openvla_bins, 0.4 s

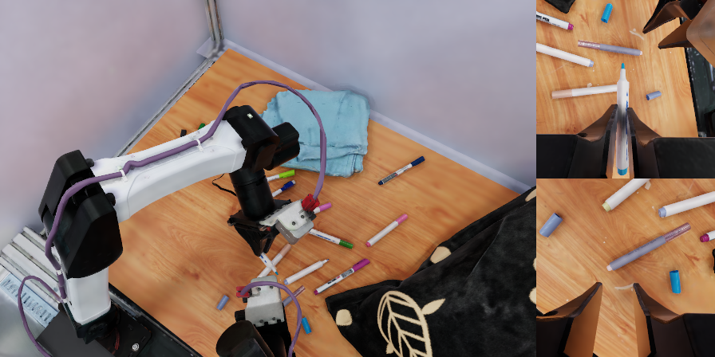R -3 280 647, -8 -24 97, 98 -19 3, 30. L -11 132 637, 30 91 30, -70 42 -58, 11. Camera 772, -1 -43 -90

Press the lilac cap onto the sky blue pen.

83 124 144 131 171 223 86 128 128 128 128 128 128 0
